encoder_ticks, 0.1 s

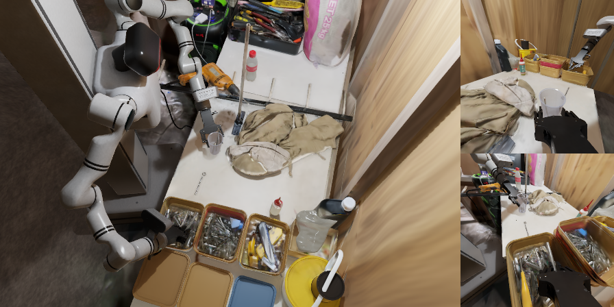R joints -26 82 -59 -61 -83 -91 62, 149 -463 67, 50 41 -76, 76 -63 16, 15. L joints -37 -99 160 86 128 -1 -173, 270 -106 56, 22 -85 -47, -97 -25 0, 52. Camera 286 -801 1327, 3 45 -89, 100 -7 0
1755,2983,1375,1359,1105,1018,2750,15,1626,922,3872,3025,3503,2039,80,52

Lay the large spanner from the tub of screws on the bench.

1710,2966,1410,1235,1147,989,2853,0,1626,922,3872,3025,3503,2039,80,46
